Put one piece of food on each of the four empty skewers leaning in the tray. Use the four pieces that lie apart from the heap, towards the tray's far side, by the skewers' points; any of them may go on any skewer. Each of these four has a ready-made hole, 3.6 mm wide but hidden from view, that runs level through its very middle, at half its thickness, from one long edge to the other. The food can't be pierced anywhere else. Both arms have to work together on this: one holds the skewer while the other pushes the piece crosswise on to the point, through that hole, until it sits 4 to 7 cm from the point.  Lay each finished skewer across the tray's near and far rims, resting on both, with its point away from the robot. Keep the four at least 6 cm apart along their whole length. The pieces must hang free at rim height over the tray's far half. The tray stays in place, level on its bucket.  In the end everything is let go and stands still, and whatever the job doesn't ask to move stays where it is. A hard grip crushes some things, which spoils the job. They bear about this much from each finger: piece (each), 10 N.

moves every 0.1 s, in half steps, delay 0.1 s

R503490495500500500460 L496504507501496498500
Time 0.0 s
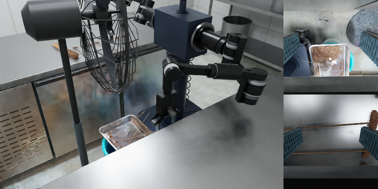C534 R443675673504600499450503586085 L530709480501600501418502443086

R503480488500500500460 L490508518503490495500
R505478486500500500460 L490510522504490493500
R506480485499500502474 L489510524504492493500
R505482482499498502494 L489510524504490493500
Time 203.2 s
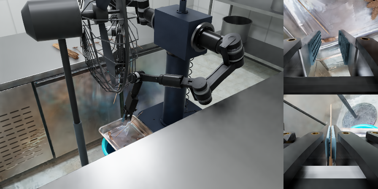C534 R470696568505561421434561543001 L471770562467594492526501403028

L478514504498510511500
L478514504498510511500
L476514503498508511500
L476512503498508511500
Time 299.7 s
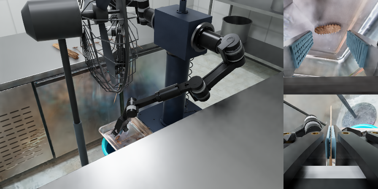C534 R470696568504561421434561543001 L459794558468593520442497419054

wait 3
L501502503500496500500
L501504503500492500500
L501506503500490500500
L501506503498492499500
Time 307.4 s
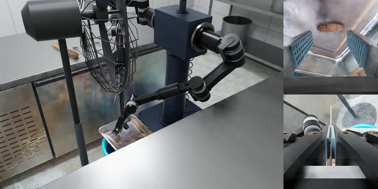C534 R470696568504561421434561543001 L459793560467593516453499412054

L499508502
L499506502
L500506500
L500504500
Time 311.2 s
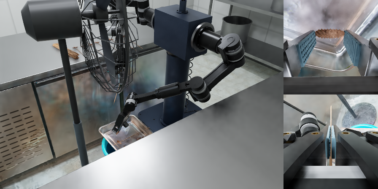C534 R470696568504561421434561543001 L458789561466593517453499412045

hold
hold
hold
L509492494499494497500
L514482490499488494500
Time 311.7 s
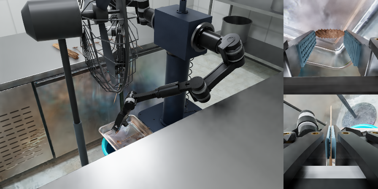C534 R470696568504561421434561543001 L458787560467593516454499411045

L510482492499490494500
L512486489499488494500
L517488485498482492500
L517488485498484492500
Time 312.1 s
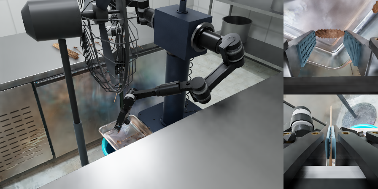C534 R470696568504561421434561543001 L461784558470595512464501407045

L517488485498484492500
L518488483498482492500
L517488485500484493500
L517486485500484493500
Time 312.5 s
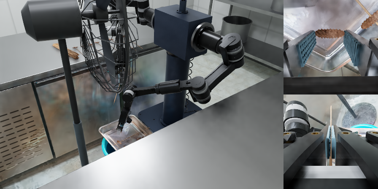C534 R470696568504561421434561543001 L465781555474596508477502403045

L518486483500482490500
L517486485500484490500
L515486486500484493500
L516486484500484493500
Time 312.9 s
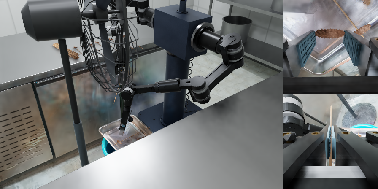C534 R470696568504561421434561543001 L469779551480598505489503401045

L517484485501484491500
L516484484501484491500
L514484483501486491500
L513484485503486492500
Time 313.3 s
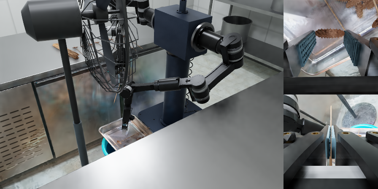C534 R470696568504561421434561543001 L473775548486599503503504400045

L515484486503484492500
L516482484501484491500
L513482485503486492500
L513484485503486492500
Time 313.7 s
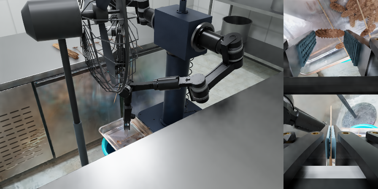C534 R470696568504561421434561543001 L476772545491600504513505401045

L512482482503486492500
L512482486503486492500
L512482486504486491500
L511480483504486491500
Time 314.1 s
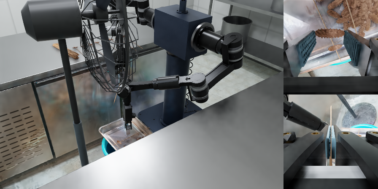C534 R470696568504561421434561543001 L479768541497600506526506404045

L510482482503486492500
L510482485503486492500
L510480485503486492500
L509480487503488492500
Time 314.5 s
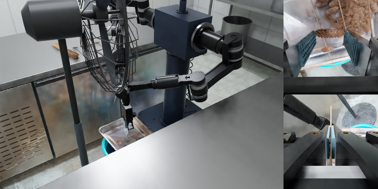C534 R470696568504561421434561543001 L481764538503600508537506407045

L507480486503486492500
L508478484503486492500
L507478486503488492500
L506480487503486492500
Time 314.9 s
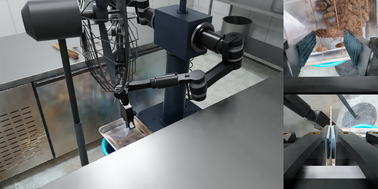C534 R470696568504561421434561543001 L484759535508599511547506412045

L506478487503484492500
L506478485502486494500
L505478486502486494500
L505478486502486494500
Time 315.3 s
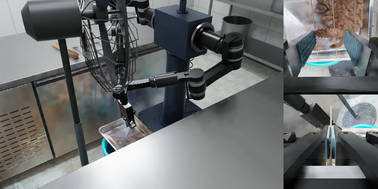C534 R470696568504561421434561543001 L485754532512598513557504418045

L503478488503488495500
L502478487503486495500
L500476486502484494500
L499476487502486494500
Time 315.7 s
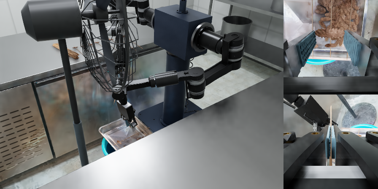C534 R470696568504561421434561543001 L486750528515597517566503425045

L500476490501486496500
L498476489499484497500
L497476491501486498500
L495476489501486498500
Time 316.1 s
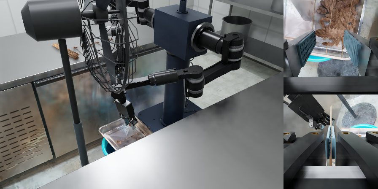C534 R470696568504561421434561543001 L485744526516597519574501433045

L492476490501484498500
L492478490501486498500
L490478490500486500500
L488476492499484502500
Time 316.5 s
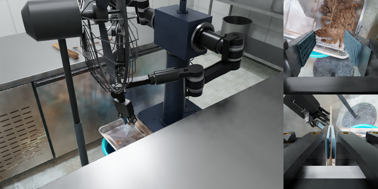C534 R470696568504561421434561543001 L484740524514597521581501442045

L488476492499486502500
L487478491498486503500
L485478494497484505500
L485478494497486505500
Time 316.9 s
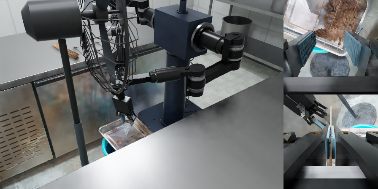C534 R470696568504561421434561543001 L482734523511597521588501452045

L483480496498486506500
L481480497498486506500
L481480497498488506500
L481482497497486508500
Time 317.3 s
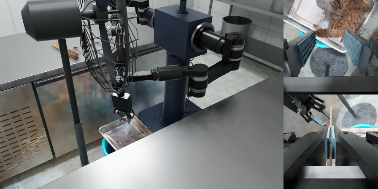C534 R470696568504561421434561543001 L478730522504598520592504462045

L479482498496486509500
L479482498496488509500
L479484498497488508500
L477484499498486511500
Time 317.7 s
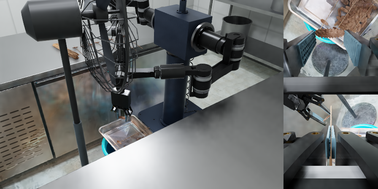C534 R470696568504561421434561543001 L473726522496598518596509472045

L478484500498488511500
L478484500498488511500
L476484500498486511500
L477484499498488511500
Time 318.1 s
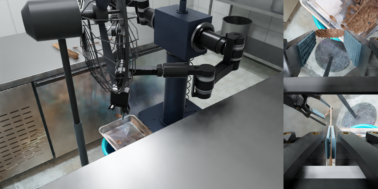C534 R470696568504561421434561543001 L468723522486598515597516482045

L477484502497490512500
L478484504497488512500
L481486504498490511500
L483486508499492509500
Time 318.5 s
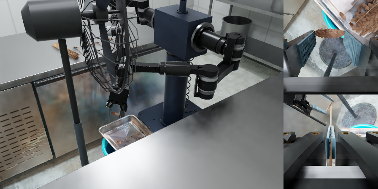C534 R470696568504561421434561543001 L463720522477597511597524491045

L484484513499490509500
L490488510498494506500
L497494505
L499496504
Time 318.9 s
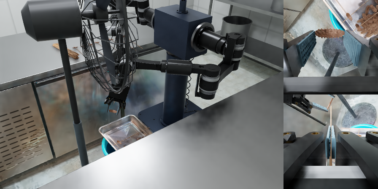C534 R470696568504561421434561543001 L461717524471595509596529496045

L499496504
L501498506
L501498506
L499496504
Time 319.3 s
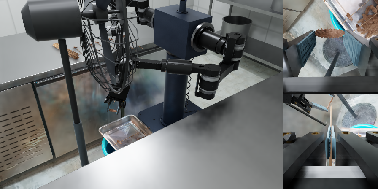C534 R470696568504561421434561543001 L460716525471595509595530496045

L499496504
L499498504
L499498504
L501498503501500503500
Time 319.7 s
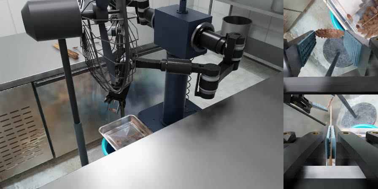C534 R470696568504561421434561543001 L460716526471595509595530496045

L501498503
L501498506
L501498506
L499498504
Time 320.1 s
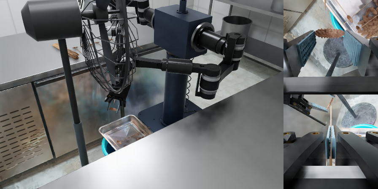C534 R470696568504561421434561543001 L461715527470595509595531496045

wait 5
L501498503
L498496506
L498498506
L499498504
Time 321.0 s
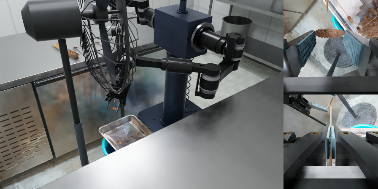C534 R470696568504561421434561543001 L460715528470595509595531496045

L499498504
L499498504
L499498504
L499500504
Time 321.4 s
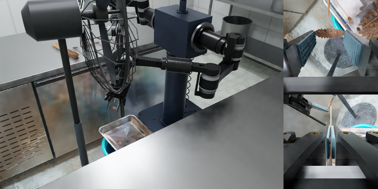C534 R470696568504561421434561543001 L460714529469595509595531496045

L499498504
L499498504
L499498504
L499498504
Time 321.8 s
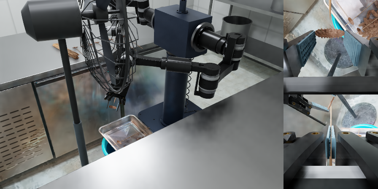C534 R470696568504561421434561543001 L460714530469595509595531496045

L498498503
L498498506500498500500
L499500504
hold
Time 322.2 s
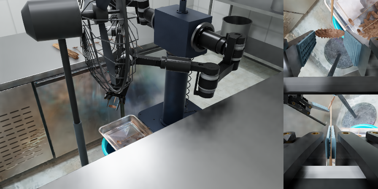C534 R470696568504561421434561543001 L459714531469595509595531497045

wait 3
L502500501
L502498504
L502498504
L502500504
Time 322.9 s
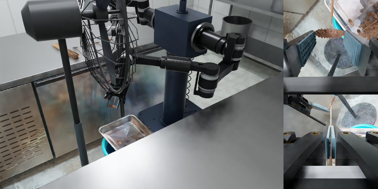C534 R470696568504561421434561543001 L460713531469595509595531497045

L502500504
hold
hold
hold
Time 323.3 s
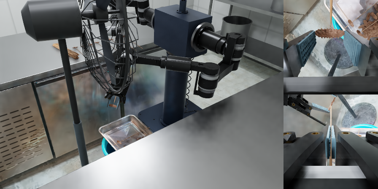C534 R470696568504561421434561543001 L460713532469595509595531497045

hold
hold
L502498501
L504498501
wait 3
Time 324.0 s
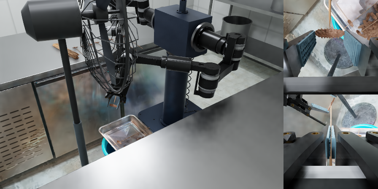C534 R470696568504561421434561543001 L460713532469595509595531497045

hold
L499500502
L497500501
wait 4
L501500503
L501500506
L499498504
L501498503
L502498504
L501498506
hold
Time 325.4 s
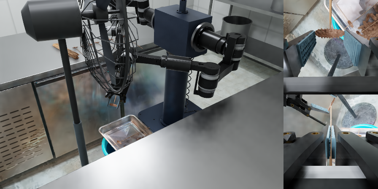C534 R470696568504561421434561543001 L460713533469595509595531497045

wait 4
L502496508
L504492515
L504490519
L504490519
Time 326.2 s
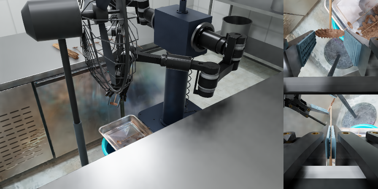C534 R470696568504561421434561543001 L461712535469595509595531497045

L502494511
L502496511
L504494515
L504494515
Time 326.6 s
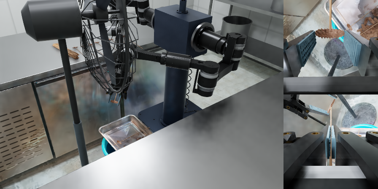C534 R470696568504561421434561543001 L462710538469595508595531497045

L503494514
L501494513
L502494511
L502496511
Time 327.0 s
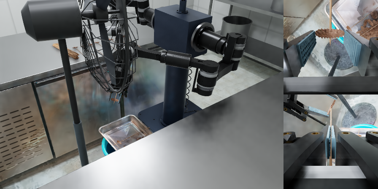C534 R470696568504561421434561543001 L462709541469595508595531497045

L503496509
L502496508
L500496507
L502496508
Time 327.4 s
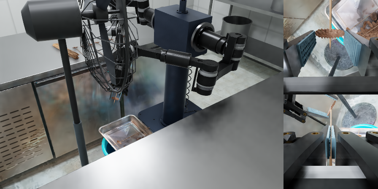C534 R470696568504561421434561543001 L463708543469595509595531497045

L502498508
L501498506
L501498503
L502498504
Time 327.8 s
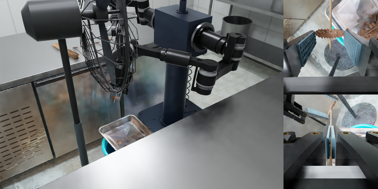C534 R470696568504561421434561543001 L463708544469595508595531497045

L501498506
L501498506
L501498506
L501498503
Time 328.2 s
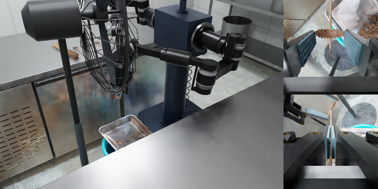C534 R470696568504561421434561543001 L463707545469595509595531497045

L501498503
L501498506
L501498506
L501498506
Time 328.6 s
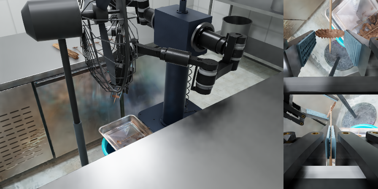C534 R470696568504561421434561543001 L463707546469595509595531497045

L501498506
L501498503
hold
hold
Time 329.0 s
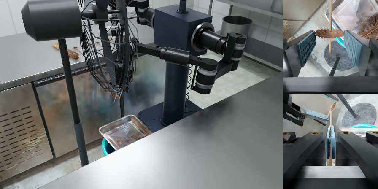C534 R470696568504561421434561543001 L463706546469595509595531497045

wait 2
L500500500500500500513
L500500500500500500513
L500500500500500500510
hold
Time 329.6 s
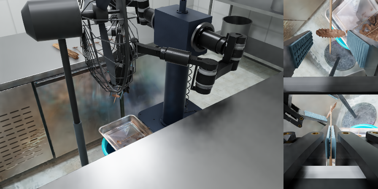C534 R470696568504561421434561543001 L463706547469595509595531497055

hold
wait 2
L502498508507504500500
L503496514514506500500
L503496514514504500500
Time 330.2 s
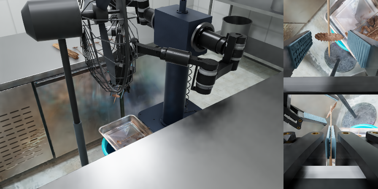C534 R470696568504561421434561543001 L464706548470595513595531495056

L502496511513504499500
L500498510512504501500
L500498510512504501500
L503498507510504500500
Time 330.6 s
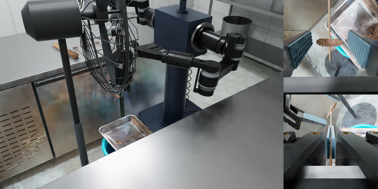C534 R470696568504561421434561543001 L465705551470593523595531495056

L503498509509504501500
L502498508507502500500
L501498506507502500500
L501498506504502501500
